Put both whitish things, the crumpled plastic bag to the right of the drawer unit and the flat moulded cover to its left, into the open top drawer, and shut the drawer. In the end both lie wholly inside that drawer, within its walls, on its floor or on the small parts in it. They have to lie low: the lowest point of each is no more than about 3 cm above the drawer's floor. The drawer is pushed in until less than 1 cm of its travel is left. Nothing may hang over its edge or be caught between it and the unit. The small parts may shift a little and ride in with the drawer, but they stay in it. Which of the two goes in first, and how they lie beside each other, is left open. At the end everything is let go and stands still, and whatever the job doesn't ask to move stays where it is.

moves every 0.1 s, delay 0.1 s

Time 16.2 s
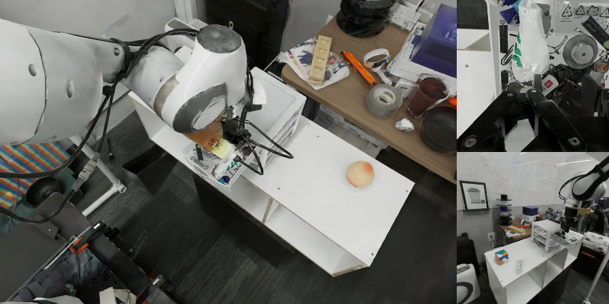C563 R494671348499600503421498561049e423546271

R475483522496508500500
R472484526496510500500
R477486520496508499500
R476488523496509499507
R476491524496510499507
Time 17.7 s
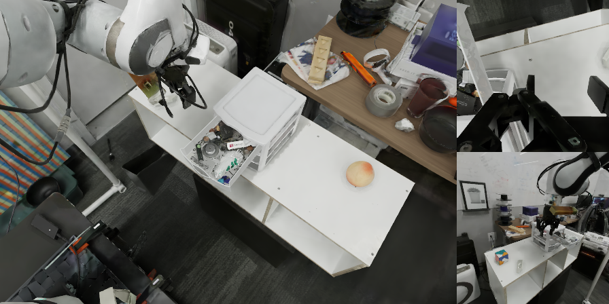C563 R465667378498600503440496580062e417549280

R482514527496511498500
R482518528496512498500
R479521531496513498500
R483518526497510498500
R483522527497510498500
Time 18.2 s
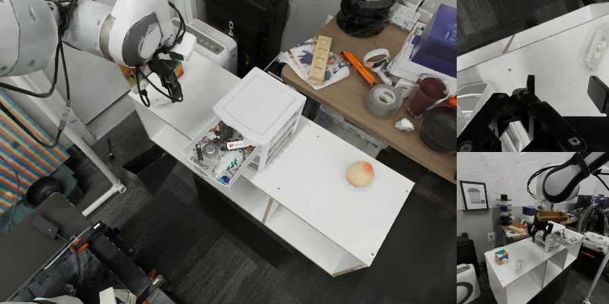C563 R456673388498600502451497587062e416554289

R483525527498511498500
R481529530498512499500
R484524526498510499500
R484527526499509499500
R486527525499509498500
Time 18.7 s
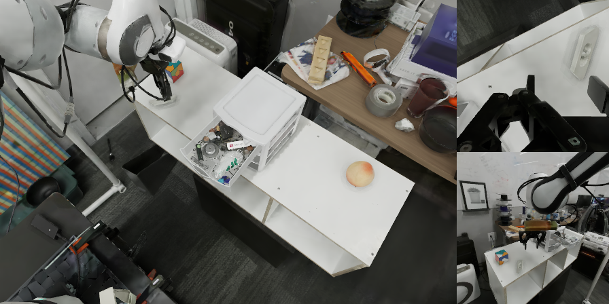C563 R449682396498600500460499592062e415560297

R486527524499509498500
R487526522499508498500
R490519518499507499500
R493515515499506499500
R495512513499505499500
